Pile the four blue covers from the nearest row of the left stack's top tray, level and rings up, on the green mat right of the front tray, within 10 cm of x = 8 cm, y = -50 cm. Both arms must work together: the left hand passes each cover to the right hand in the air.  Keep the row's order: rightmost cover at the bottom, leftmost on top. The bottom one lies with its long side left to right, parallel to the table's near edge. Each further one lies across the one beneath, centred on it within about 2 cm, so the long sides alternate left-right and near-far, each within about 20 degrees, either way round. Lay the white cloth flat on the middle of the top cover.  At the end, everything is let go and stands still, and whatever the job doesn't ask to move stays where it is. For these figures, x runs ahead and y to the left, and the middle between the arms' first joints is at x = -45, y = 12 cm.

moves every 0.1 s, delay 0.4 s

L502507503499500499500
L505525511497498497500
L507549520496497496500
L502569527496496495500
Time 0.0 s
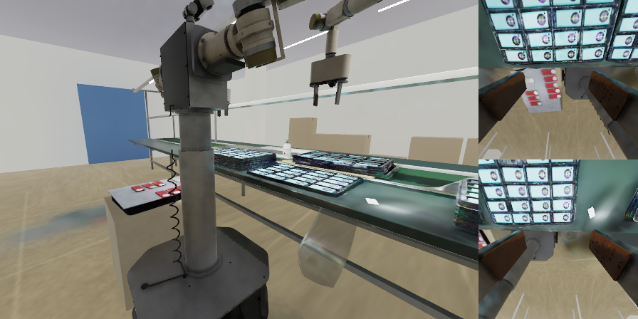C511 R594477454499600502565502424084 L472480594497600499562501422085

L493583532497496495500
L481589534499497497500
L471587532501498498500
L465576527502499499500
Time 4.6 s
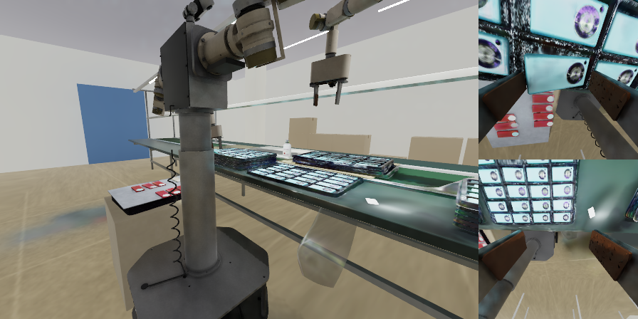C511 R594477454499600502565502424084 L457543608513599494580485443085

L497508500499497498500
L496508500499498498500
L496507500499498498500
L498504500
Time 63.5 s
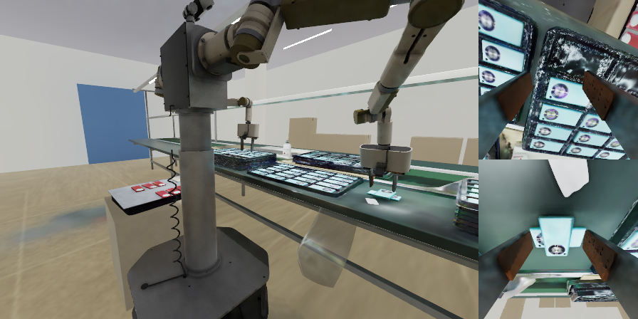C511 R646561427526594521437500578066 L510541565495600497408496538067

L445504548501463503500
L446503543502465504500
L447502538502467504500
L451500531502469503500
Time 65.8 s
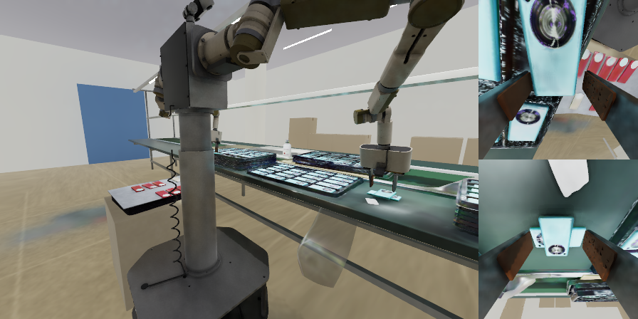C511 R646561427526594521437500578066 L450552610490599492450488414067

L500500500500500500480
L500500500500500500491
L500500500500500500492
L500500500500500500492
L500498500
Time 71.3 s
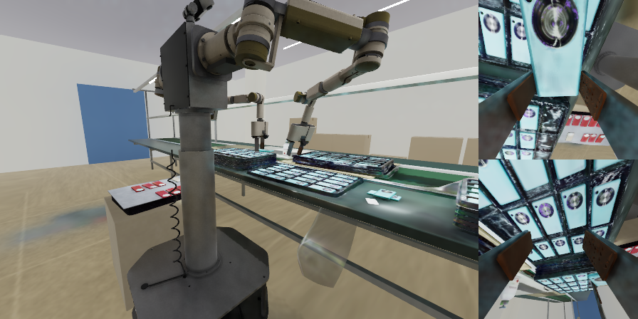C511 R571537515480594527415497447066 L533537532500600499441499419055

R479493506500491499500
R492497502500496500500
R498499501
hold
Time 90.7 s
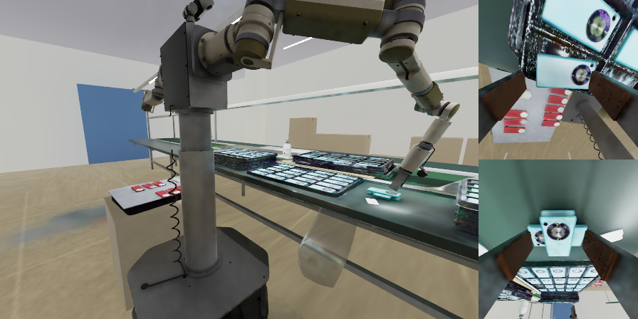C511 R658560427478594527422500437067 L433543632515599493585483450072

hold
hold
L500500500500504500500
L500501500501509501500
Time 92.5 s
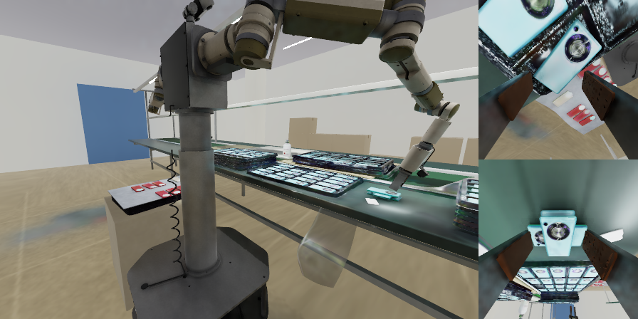C511 R658560427478594527422500437067 L433544632500600491498491400066

L501501500499520501500
L501500501499516501500
L500500500500513501500
L501500500500510500500
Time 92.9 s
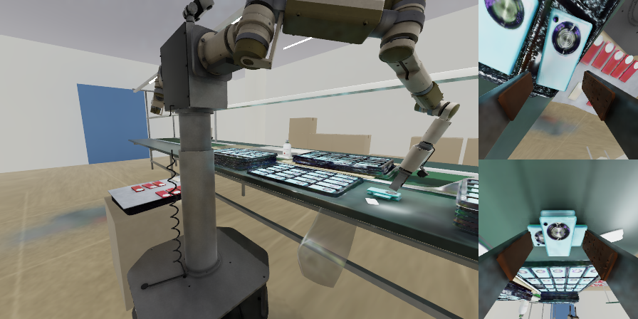C511 R658560427478594527422500437067 L432545632494599491462489408066

L500500500499505500500
hold
hold
hold
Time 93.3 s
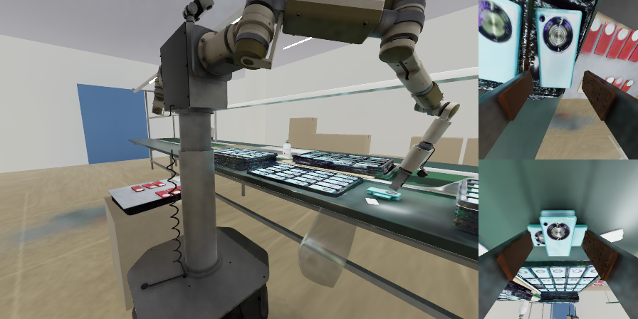C511 R658560427478594527422500437067 L432545633491599492444488418066

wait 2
L499508501
L496522502
L494525500
L496513499
L499503500
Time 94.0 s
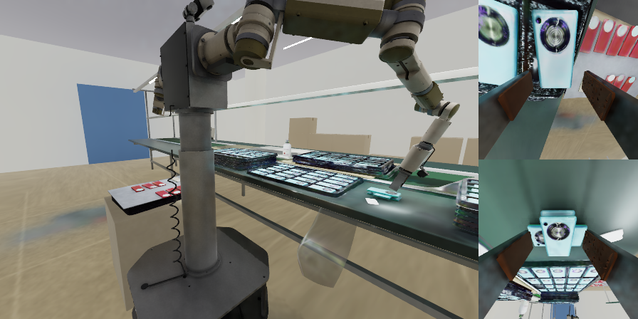C511 R658560427478594527422500437067 L433546633491599491443488419066

hold
hold
hold
L500500500500500500481
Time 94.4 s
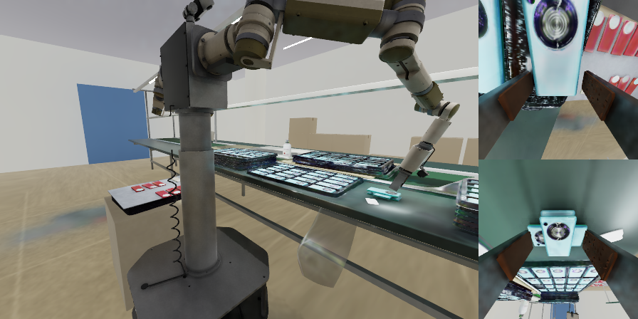C511 R658560427478594527422500437067 L431552633491599491443487419065

L500500500500500500481
L500500500500500500493
L500500500500500500493
L500500500500500500493
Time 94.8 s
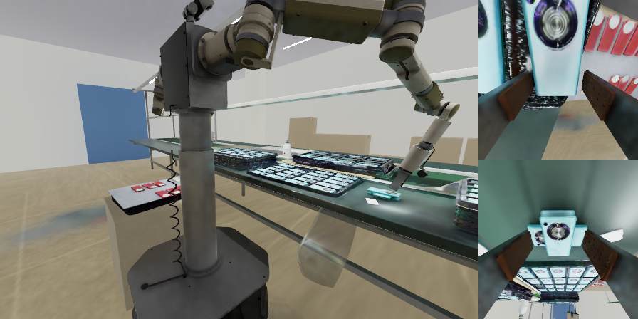C511 R658560427478594527422500437067 L431552633491599491443488419055

L500498500
L500496500
L500491500
L500487500
L500486500
L500487500
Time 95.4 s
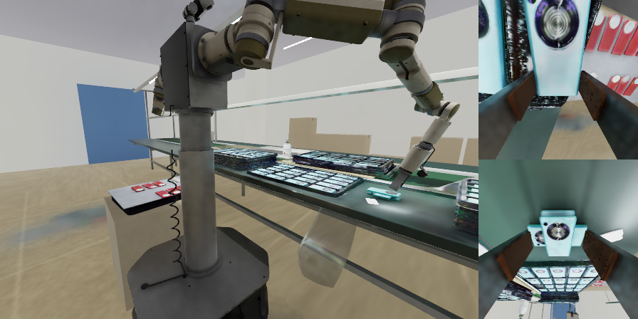C511 R658560427478594527422500437067 L431552633491599491443487419054

L500493501
L501499501
hold
hold
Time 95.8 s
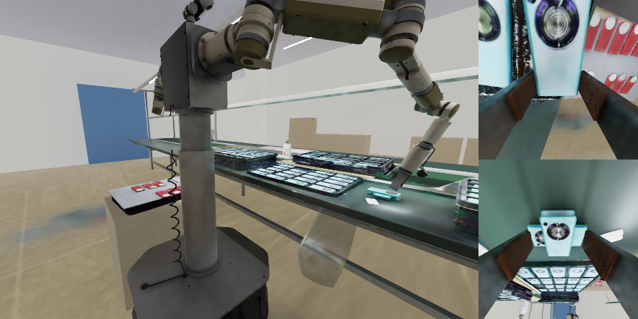C511 R658560427478594527422500437067 L431546633490599491443487419054

L504500499
L517501495
L534503490
L551504484501501500490
L563504476
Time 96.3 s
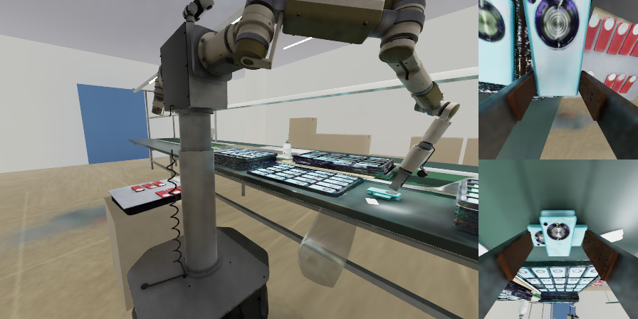C511 R658560427478594527422500437067 L432546633491599491443487419054

L575503466501502499490
L582502457
L587500447501502499490
L588497436502502498490
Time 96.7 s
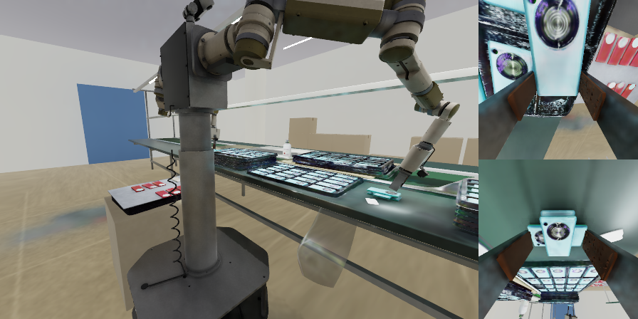C511 R658560427478594527422500437067 L451547626490599492443488419054

L586495426502502498490
L580493418501503498490
L573490414502502497490
L564488411502502497490
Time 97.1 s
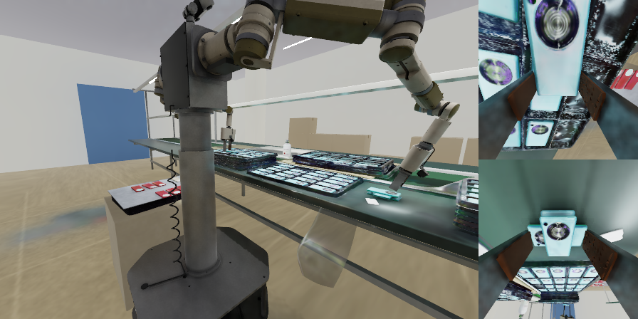C511 R658560427478594527422500437067 L486547605492600494443491418054

L553487412502502497490
L542487417501502497490
L531488425501502498490
L523489438501501498490
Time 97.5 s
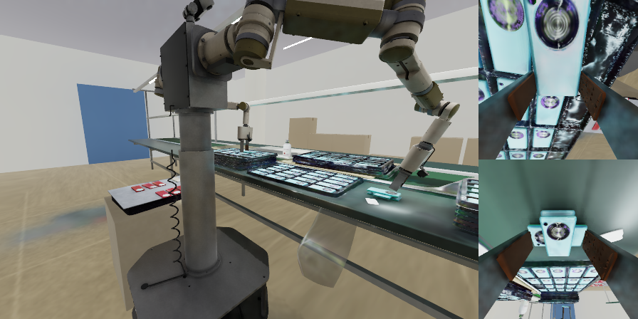C511 R658560427478594527422500437067 L517543570495600497442495419054

L516492453
L508496473
L503498490
L500499498
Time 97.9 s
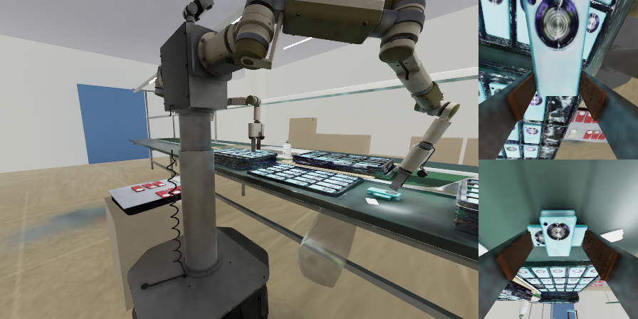C511 R658560427478594527422500437067 L531538538499600499441499419054

hold
hold
hold
R497500506
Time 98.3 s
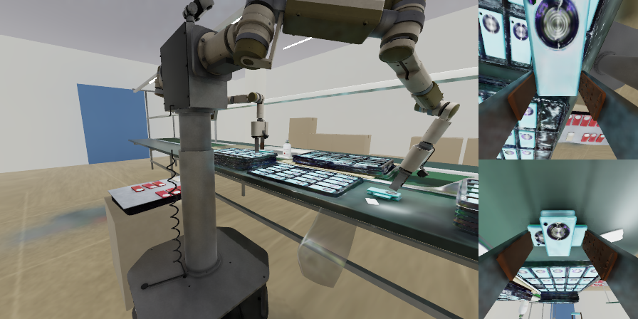C511 R658560427478594527422500437067 L533537532499600499441499420054

R491498522500499500500
R481496542499497501500
R471494560499496502500
R460491575500496502500
R448487584500495501500
R437483588499494501500
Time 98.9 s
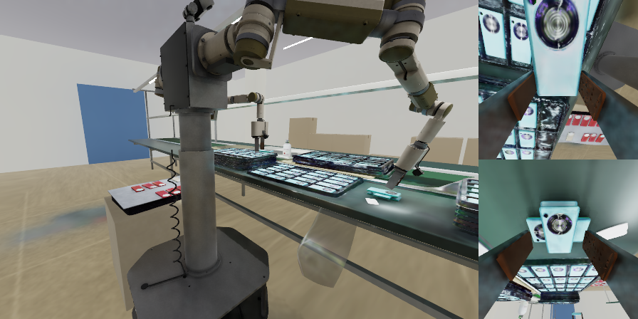C511 R654559435477594526423499436067 L533537532499600499441499420054

R427479589499493501500
R417475587500492500500
R410472581500493499500
R405471571501493499500
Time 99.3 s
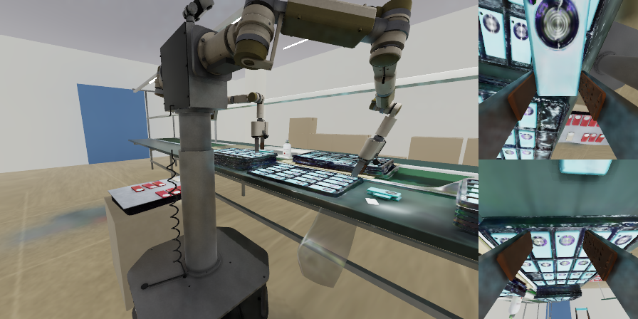C511 R633554470473594523427496432067 L533537532499600499441499420054

R404472559501493499500
R408473546501494499500
R414474535502494498500
R424478524502494498500
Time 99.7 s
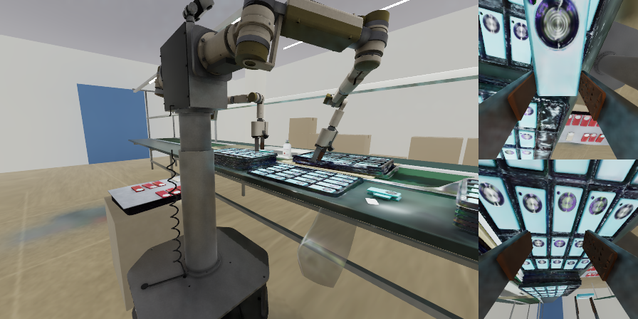C511 R596543504472594520433496426067 L533537532499600499441499420054

R439483516502495499500
R454487510501497500500
R474492505
R490497502
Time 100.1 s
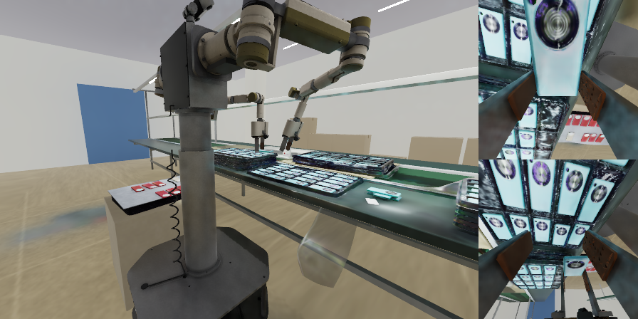C511 R560532520472594520439498421067 L533537532499600499441499420054

R498500500
hold
hold
hold
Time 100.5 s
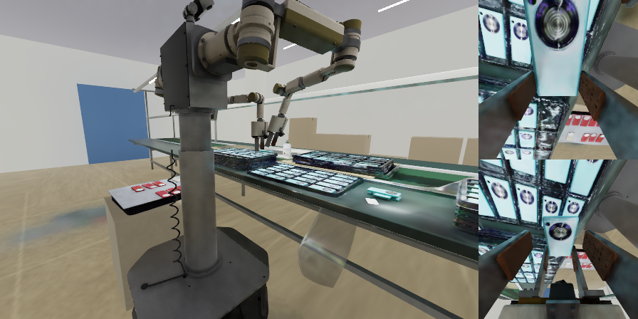C511 R547528523472594520441499419067 L533537532499600499441499420054

R499508500
R498522498
R497525497
R498513498
R499503499
hold
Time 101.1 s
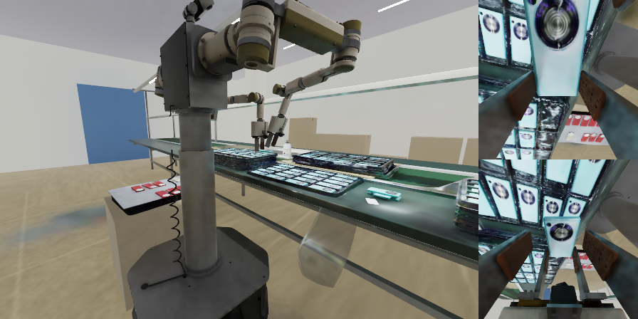C511 R547532523473594520441500419067 L533537532499600499441499420054

hold
hold
R500500500500500500480
R500500500500500500480
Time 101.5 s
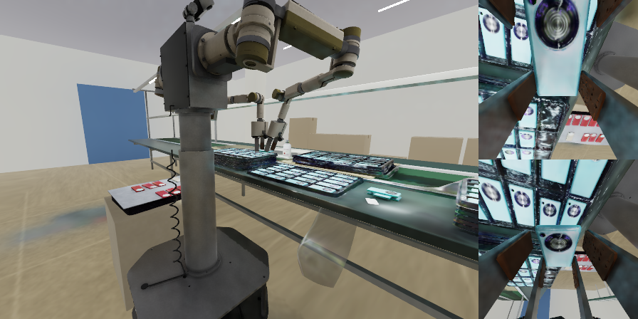C511 R546535523472594520441500419067 L533537532499600499441499420054

R500500500500500500492
R500500500500500500493
R500500500500500500493
hold
hold
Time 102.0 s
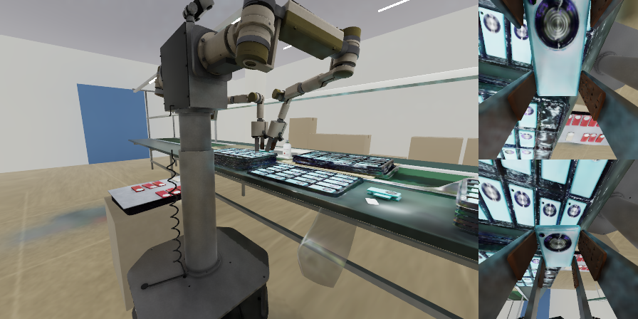C511 R546535523472594520441500419054 L533537532499600499441499419054

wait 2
L500500500500500499514
L500499500500500499513
L500494500
L501488500
L501487500
L500494500
hold
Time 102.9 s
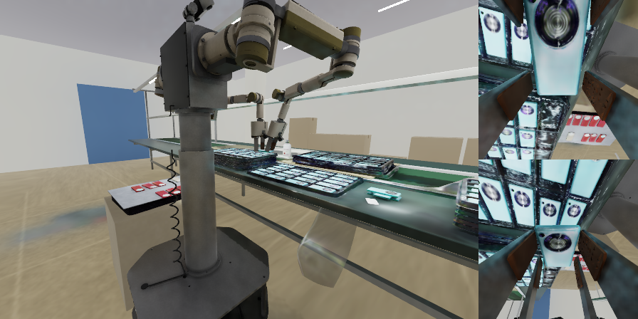C511 R546535523472594520441500419054 L533536532500600499441499419067

hold
hold
R504501499500502500490
R516505496500507500490
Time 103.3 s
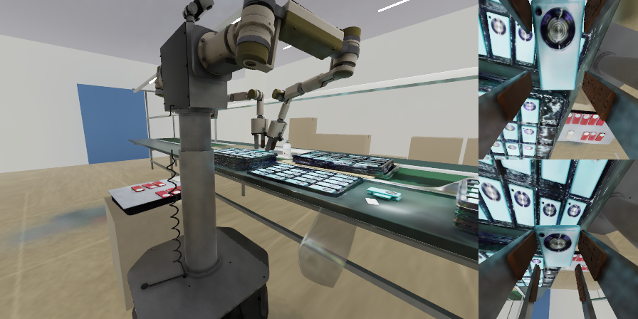C511 R546535523472594520441500419054 L533533532500600499441500419067

R532509491499514500490
R547514484498520501490
R559518477498525501490
R568520468498530500490
R576522458498534500490
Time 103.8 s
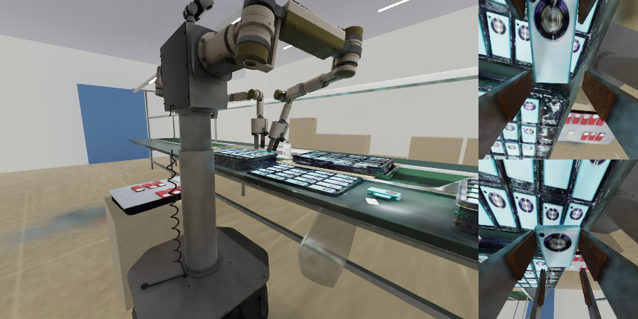C511 R553537521475594522432499427054 L533533532500600499441500419067

R578523449498535501490
R582523438498537501490
R579522431498538500490
R575520424498537499490
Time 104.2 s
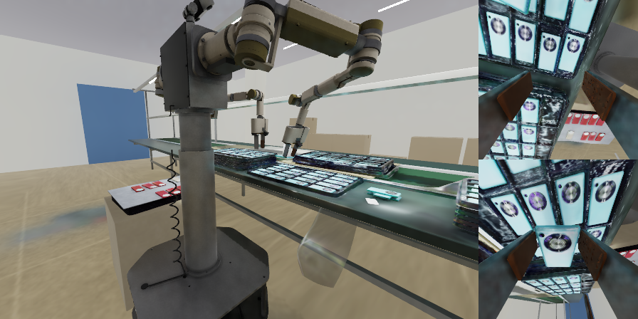C511 R581545509485594529407497463054 L533533532500600499441500419067

R569516419499535499490
R563512416500534499490
R554509418500531498490
R544506423499527498490
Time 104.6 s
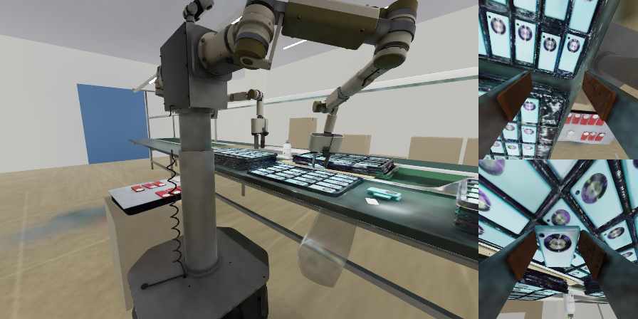C511 R615554481503595531402496520054 L533533532500600499441500419067

R535503431500523498490
R527500442500519497490
R519500456500514498490
R510499475500508499490
